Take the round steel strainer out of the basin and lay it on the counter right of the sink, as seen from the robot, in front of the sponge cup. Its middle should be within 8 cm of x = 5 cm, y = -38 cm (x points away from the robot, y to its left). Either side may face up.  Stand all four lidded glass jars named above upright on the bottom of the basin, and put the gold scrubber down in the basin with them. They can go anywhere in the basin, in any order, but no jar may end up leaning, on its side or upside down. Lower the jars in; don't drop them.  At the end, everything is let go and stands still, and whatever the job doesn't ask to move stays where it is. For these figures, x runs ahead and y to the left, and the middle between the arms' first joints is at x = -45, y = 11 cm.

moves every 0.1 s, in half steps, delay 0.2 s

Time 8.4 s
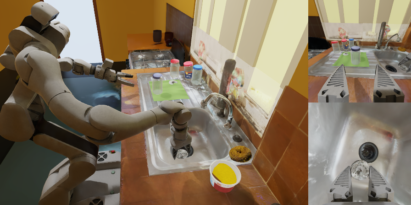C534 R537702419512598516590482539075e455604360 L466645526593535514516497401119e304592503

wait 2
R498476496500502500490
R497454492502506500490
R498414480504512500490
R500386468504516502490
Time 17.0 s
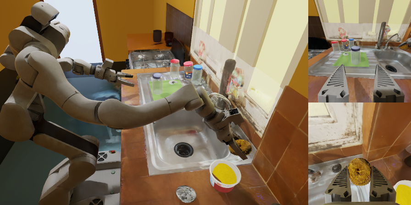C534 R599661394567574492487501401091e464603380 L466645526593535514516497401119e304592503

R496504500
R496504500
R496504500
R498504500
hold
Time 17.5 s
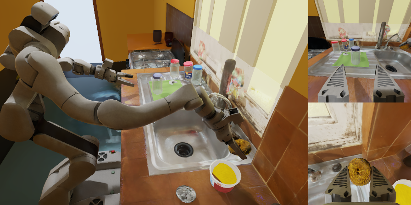C534 R598661393567574492488501401091e464603379 L466645526593535514516497401119e304592503

hold
R482504516500492500490
R464506534500484500490
R435516559498472498490
R414524578498464496490
R406546592498456498490
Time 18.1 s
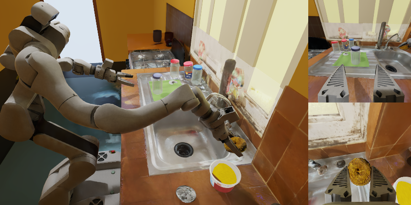C534 R593661399568573498496501400091e461606375 L466645526593535514516497401119e304592503

R410558594500454498490
R424576594498454498490e453532470
R440588596498456498490e463530490
R456604599500458500490
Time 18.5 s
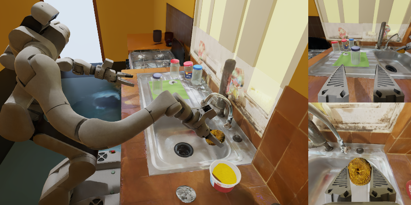C534 R576669418567572519527501404090e450614365 L466645526593535514516497401119e304592503

R473604595502462498490
R495600576502470498490
R506598567502474498490
R511578544502484496490
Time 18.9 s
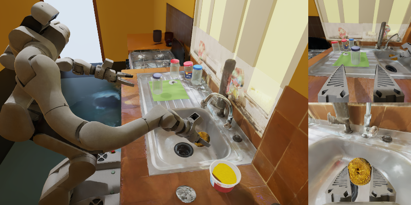C534 R567692437559572537553500415090e446618366 L466645526593535514516497401119e304592503

R509556525502494496490
R507540513
R501530510
R501514506
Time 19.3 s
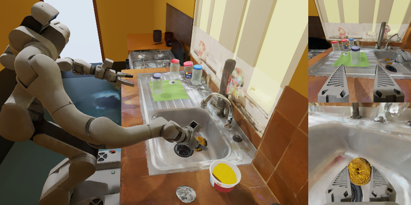C534 R568707443556571543561500421090e447621374 L466645526593535514516497401119e304592503

R499504506
R500500504
R500500504
R500500504
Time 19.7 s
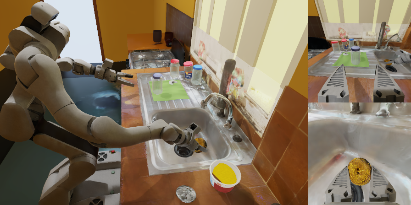C534 R568710444556571543561501421090e447622376 L466645526593535514516497401119e304592503

R500500504
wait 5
R502500500500500500522 L515494512500508504485
R502498500500500500522 L529488524499516508485
R493480491498500502520 L556476537500528514494
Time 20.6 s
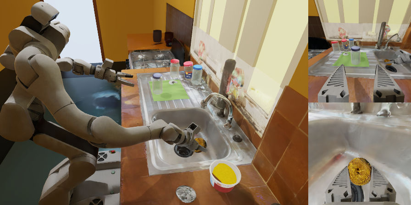C534 R568710445556570544561500421090e447622376 L466645527593536513515498401115e305594505

R484462482 L575468549502538520500
R471434458493500511500 L590458555504542521500e671626704
R455420440485498520500 L597450564506546521500e691556738
R459400425477496525500 L580452558508536515500e648492693
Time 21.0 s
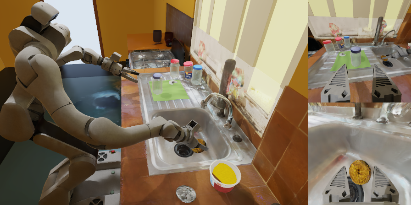C534 R566705443554572543562501422109e448619372 L474643534589546496496498400103e318609521

R462394417472494531500 L557464545509522509500e593454628
R470386412470490531500 L526486521505510507500
R474382414470486531500 L505498509
R489380406473484525500
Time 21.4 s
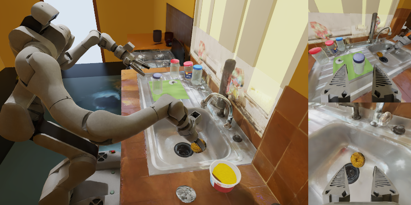C534 R555688429536588532565501424109e456606365 L488636543581555479475500403103e342612553

R503370410478480517500 L498504502e489480509
R511370407487480505500 L498504500e487476510
R515372405498482496500 L500502504
R498396401512494487500
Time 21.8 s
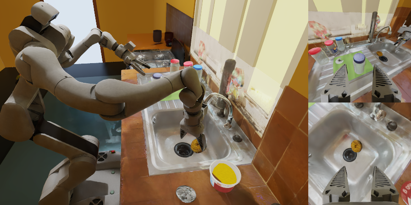C534 R548670410514597518576502435109e466584363 L488636544580556479474500403103e343609556

R486412400525506479500 L502496500
R467442401529520473500 Le487474510
R457466404529528473500 Le484468512
R452486412524532481500 L500504502
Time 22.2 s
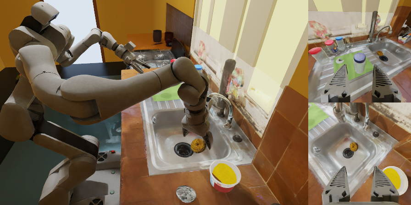C534 R547649394524593529578500437109e455573344 L488636544580556479474500403103e342608557

R469498440514522484500
R464500449516520482500e384564474
R453532468513514490500e403582486 Le489472511
R433532450520524482500e363650498 Le487470510
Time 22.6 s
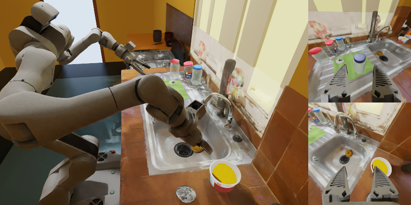C534 R544639382544582537567499425109e432576328 L488636544580556479474500403103e341604558

R424520430525534473500e321690511
R414522407527542473500e303688513
R407526364529552475500e281672510
R416530329522554483500e292630501 Le491480507
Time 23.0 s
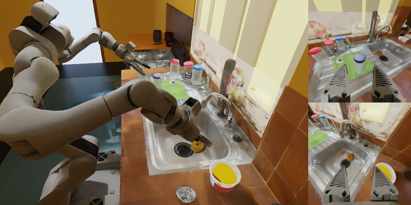C534 R544638391549576543569497427109e428586329 L488636544580556479474500403103e340601560

R423538318513550490500e317590496 Le491482505
R433544337504540498500e358554495
R444550395500524504500e410524495
R465544470501508508500
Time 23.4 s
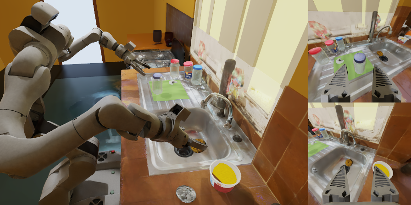C534 R539636380564564543556499417109e412603331 L488636544580556479474500403103e339600560

R490514499
hold
hold
hold
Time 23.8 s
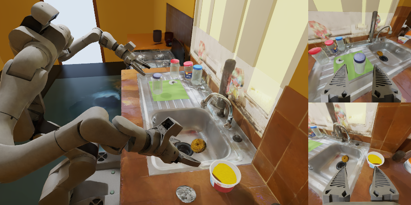C534 R533642372565566538550500414109e403606330 L488636544580556479474500403103e340600561

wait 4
L519510496
L535522492
L560530487
L576538487
L574532491e562506523
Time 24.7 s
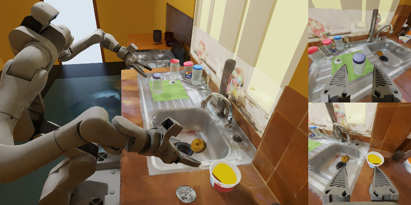C534 R533642371565566538550500413109e403606330 L492641542579557478474499403103e344600562

L567524496e556504519
L549516496
L534508500
L518502502
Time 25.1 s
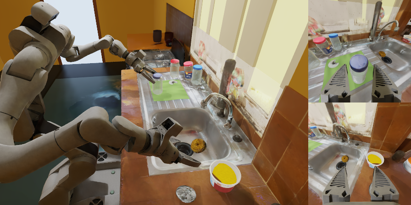C534 R533642371565566538550500413109e403606330 L505649539579557478474499403103e355602566

L508498503
L504498502
hold
hold
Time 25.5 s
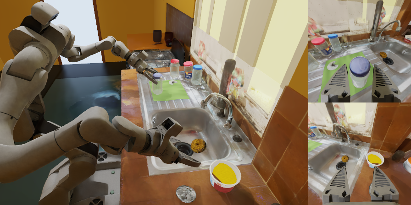C534 R533642371565566538550500413110e403606330 L508649539580556478474499403103e358603567

L502498502500500498460
L500498500500500498460
L498500498500500500460
L498500498500500500460
L501480492500500500460
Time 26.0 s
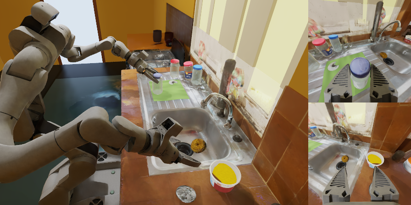C534 R533642371565566538550500413110e403606330 L509649539580555479474500403082e358603567

L504460484500500502460
L504452482
L506452485
L503472490
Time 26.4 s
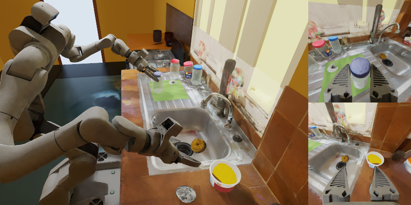C534 R533642371565566538550500413110e403606330 L509644537580556479475499403082e360603567

L500490498e501486508
Le495486505
hold
L502496500
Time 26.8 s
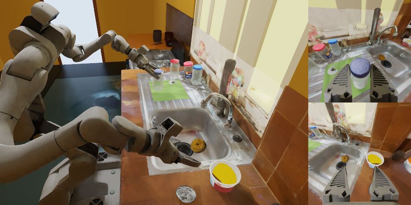C534 R533642371565566538550500413110e403606330 L510640535580556479474500403082e363603568

L502496500
L502496500
hold
hold
hold
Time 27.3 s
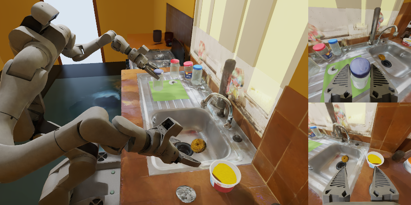C534 R533642371565566538550500413110e403606330 L510639535580556479475500403082e364602568

hold
L509500479
L515500459500502498490
L525496424500506498490e544504505
L536498400e566506506
L548486387501504494490
L556478386501506492490
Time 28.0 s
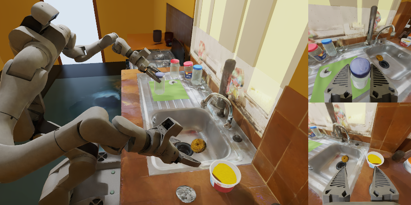C534 R533642371565566538550500413110e403606330 L513642524579557477473499404082e370605568

L557480380499506492490
L556482382499504492490e604524476
L554490382499504494490e605520468
L560486386499504494490
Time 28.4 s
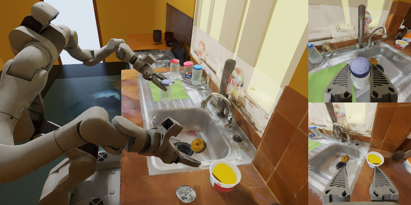C534 R533642371565566538550500413110e403606330 L522643499579555474469499405081e389611565

L560488384499504494490
L558494382499504494490
L555504380499504494490
L557508380499504494490
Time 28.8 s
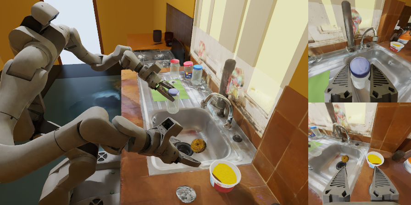C534 R533642371565566538550500413110e403606330 L532644474580553471466500406081e408616555

L557512380498506496490
L557516380497506496490
L558522382496504498490
L558528382498504498490
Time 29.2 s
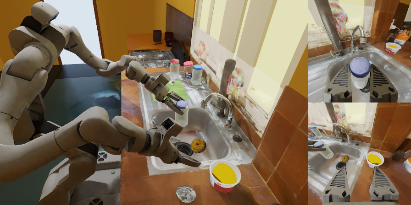C534 R533642371565566538550500413110e403606330 L542649450580551468463501407081e423619540

L562536389500506498490
L565544395500506500490
L574562420500506502490e552470416
L576578437501508506490e550460415
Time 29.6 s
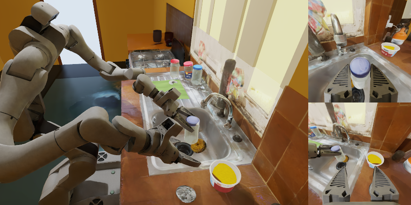C534 R533642371565566538550500413110e403606330 L553659427579551465460500409081e435617524

L563592465503506508490
L551588482503504506490
L533570494
L517552496
